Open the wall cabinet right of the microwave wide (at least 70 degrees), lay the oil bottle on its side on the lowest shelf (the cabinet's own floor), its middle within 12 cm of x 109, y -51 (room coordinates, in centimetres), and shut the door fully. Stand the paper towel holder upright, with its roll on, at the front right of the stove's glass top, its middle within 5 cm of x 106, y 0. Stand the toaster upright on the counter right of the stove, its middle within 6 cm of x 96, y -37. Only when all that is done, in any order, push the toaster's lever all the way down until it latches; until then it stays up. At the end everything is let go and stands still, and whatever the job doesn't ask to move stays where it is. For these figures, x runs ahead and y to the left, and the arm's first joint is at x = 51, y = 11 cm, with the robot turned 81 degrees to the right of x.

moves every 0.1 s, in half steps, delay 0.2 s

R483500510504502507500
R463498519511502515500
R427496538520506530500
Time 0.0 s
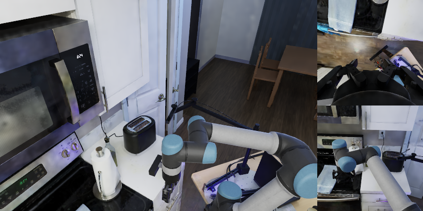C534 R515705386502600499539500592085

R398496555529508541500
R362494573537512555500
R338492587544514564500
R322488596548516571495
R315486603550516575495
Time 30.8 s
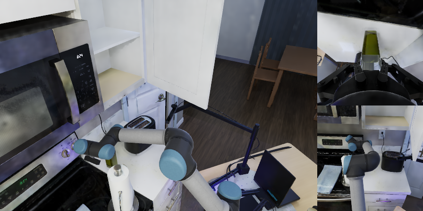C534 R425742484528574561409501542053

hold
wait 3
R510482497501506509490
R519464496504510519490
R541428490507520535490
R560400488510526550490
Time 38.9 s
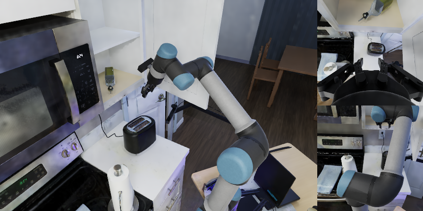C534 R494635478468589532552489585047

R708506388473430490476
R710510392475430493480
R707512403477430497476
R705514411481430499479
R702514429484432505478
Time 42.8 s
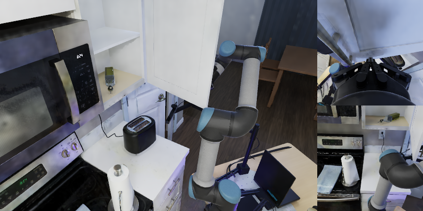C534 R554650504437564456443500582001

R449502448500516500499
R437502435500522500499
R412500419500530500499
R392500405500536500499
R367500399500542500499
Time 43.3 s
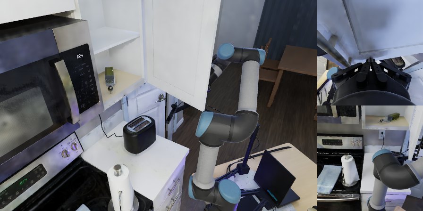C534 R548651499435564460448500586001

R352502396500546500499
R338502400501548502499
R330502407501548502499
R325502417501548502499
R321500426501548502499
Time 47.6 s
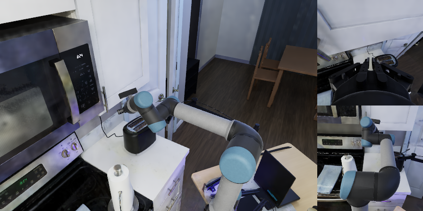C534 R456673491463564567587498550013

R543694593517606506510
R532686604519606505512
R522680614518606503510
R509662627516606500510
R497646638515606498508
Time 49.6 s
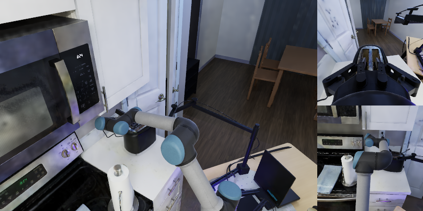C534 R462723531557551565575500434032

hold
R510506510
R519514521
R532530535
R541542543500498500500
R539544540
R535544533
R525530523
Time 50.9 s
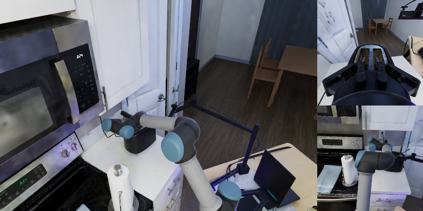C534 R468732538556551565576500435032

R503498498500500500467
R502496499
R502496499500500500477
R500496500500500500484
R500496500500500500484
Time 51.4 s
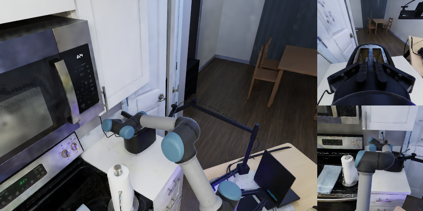C534 R468732538557551565576500435015

R500496500500500500484
R500488500
R500480500
R498474501
R498470501
R497472502
R497476502
R497482502
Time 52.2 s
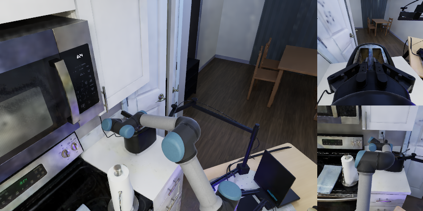C534 R469730538557551565576498435015

R498484504
R498486504
R498488504
R497490502
R498494501
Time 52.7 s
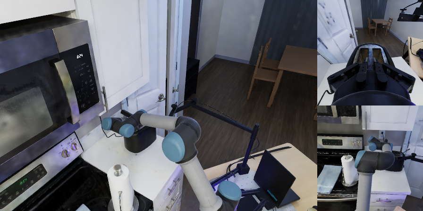C534 R468729538557551565576499435015

hold
hold
hold
hold
hold
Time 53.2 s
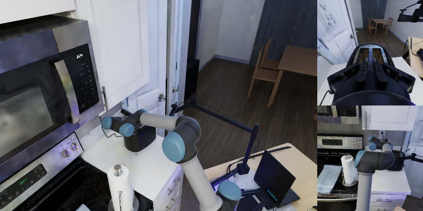C534 R468728538556551565576500434015

R500502484
R503502468500504500490
R504504442500506500490
R505504421500510500490
R506506402498512501490
R506506390497514499490
R506506383497514499490
R508506378497514499490
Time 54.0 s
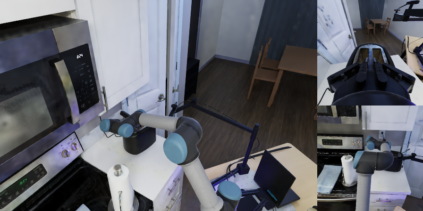C534 R468727530558551563573501432015

R506504383499514498490
R506502390499512498490
R505508409499510498490
R504512428500508500490
R503520450
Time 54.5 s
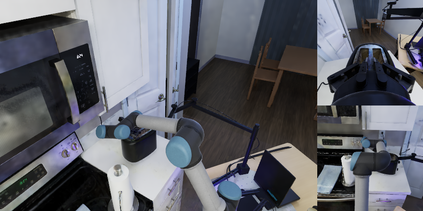C534 R469728512563550559568500426015

R502526467
R502524480
R502520487
R502516492496502498515
R503514494496500498515
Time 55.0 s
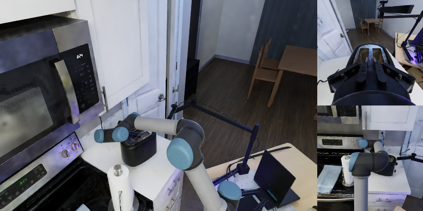C534 R469730506564550558566502425015

R503512494496500498515
R502512496497500499515
R501510497497500499513
R501508497
R501506497
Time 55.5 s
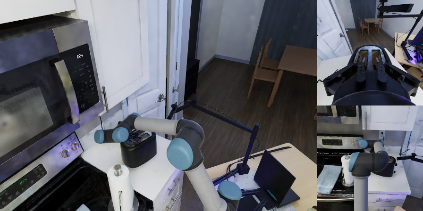C534 R469730506564551557566501425030

R502506499
R500504500
hold
hold
hold
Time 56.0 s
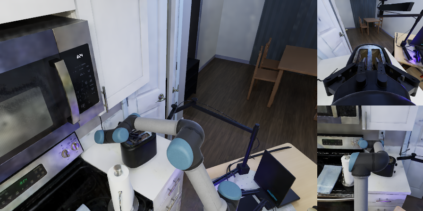C534 R470731505565551557566500425030

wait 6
R500478500
R500456500
R506444499500496504500
R512436497499492510500
R533436490497482523500
R555440484493474536500
R591446473492464551493
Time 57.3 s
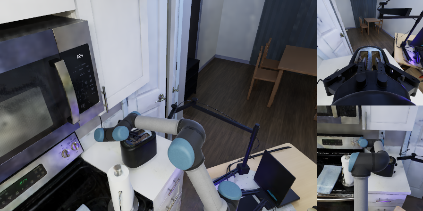C534 R470727505563552557567501426030

R618452464491456561493
R643470459493446571485
R659488456496440576485
R664520460499434582482
R665546466503430584485
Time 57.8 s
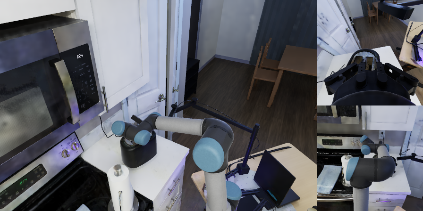C534 R485720501532570564578519440023

R648570484507430584482
R630588501509430583485
R599584528507434577489
R576576548505438573492
R551548577500440572500
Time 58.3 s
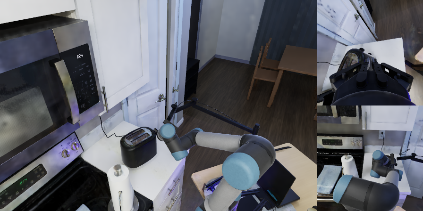C534 R508731500477573564578553467004

R533524597496440572500
R508496609489436576500
R488474615486434580500
R472466604485436578499
R462462589485440574499
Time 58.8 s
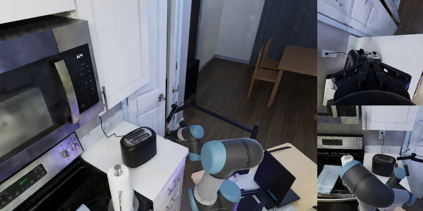C534 R512737513434559546561578487001

R463468568487452561499
R465476548490464550499
R476484530494476534499
R485490518496486521499
R492494509499492510499
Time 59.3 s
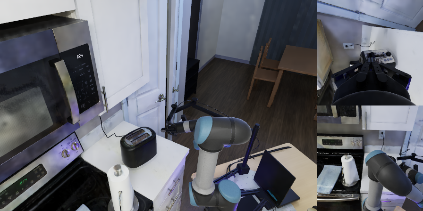C534 R507733524409535521534594494001

R496496505499496505499
hold
hold
hold
hold
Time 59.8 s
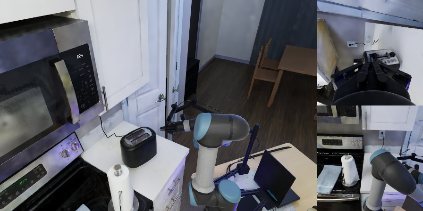C534 R506732526407531518530595494001

hold
hold
R481506504
R463512508
R444520512502502499499
R431526512
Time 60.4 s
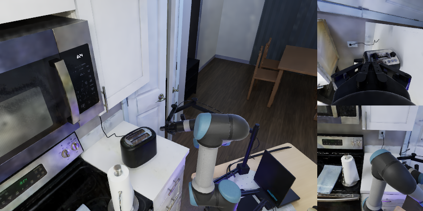C534 R505732526406531518530595494001

R442536511
R456544507
R471556503
R484566500
R491576501
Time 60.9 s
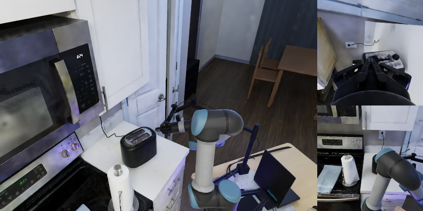C534 R497737528407531519530595494001

R495584499
R496584498
R498584497
R498570497
R497558495
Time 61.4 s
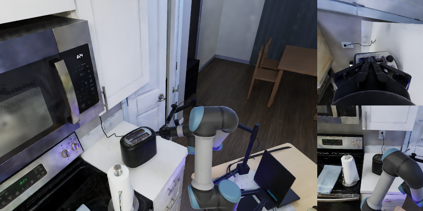C534 R496748528407530519530595495001

R497546495
R497536495
R497526495
R499520494
R499514494
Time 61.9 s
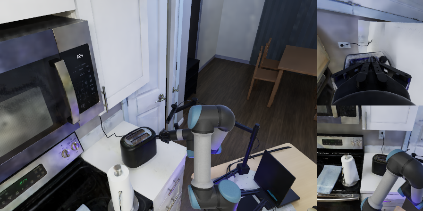C534 R496755528407530519530595495001

R499510494
R499508494
R499508494
R499508494
R497508495
R497510495
R497512495
R499510494
R499510494
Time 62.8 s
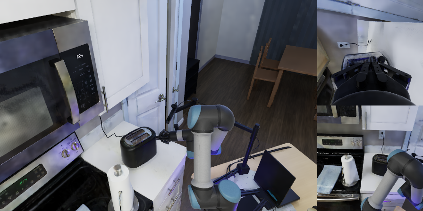C534 R496756528407530519530595495001

R499508494
R497508495
R497508495
R497506495
R497506495
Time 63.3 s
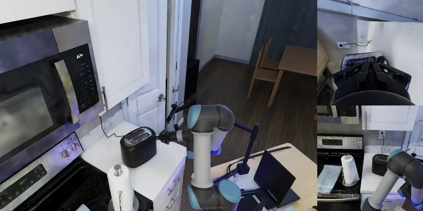C534 R496756528407530519530595495001

R497506495
R497510495
R497512495
R497512495
R499512494
R499512494
R497510495
R497510495
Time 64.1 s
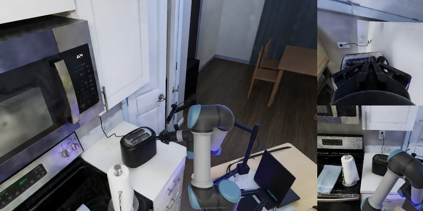C534 R496756528407530519530595495001

R497512495
R497512495
R497512495
R505494497
R513476502
R538460498496500498514
R564446495497500499505
R593434490497500499530
R614428482498500501530
R623430477500500500540
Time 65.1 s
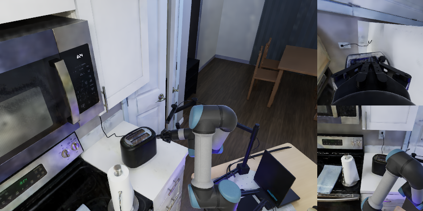C534 R501752529407531519530595494008

R625432472500502500540
R607442473500502500540
R589452474500502500540
R560468479501500502540
R537480483501500502536
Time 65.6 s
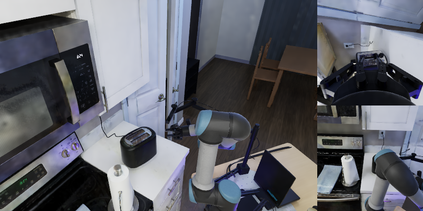C534 R518742527407531519531595493044

R520488491501500502532
R509492495500500500521
R503494498500500500509
R502496499
hold
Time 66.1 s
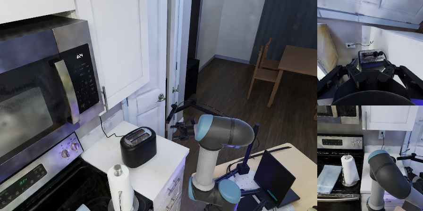C534 R524740524407531519530595493085

hold
hold
hold
hold
hold
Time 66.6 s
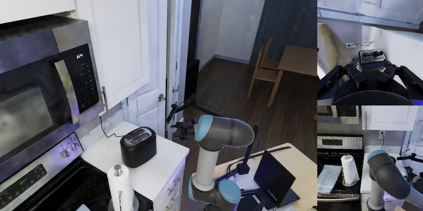C534 R524739524407531519530595493085

hold
hold
hold
hold
hold
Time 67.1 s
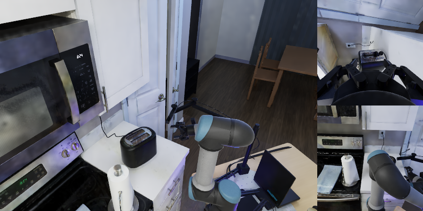C534 R524739524407531519530595494085

hold
hold
hold
hold
hold
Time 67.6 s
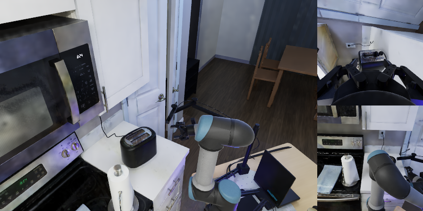C534 R524739524407531519530595493085

done
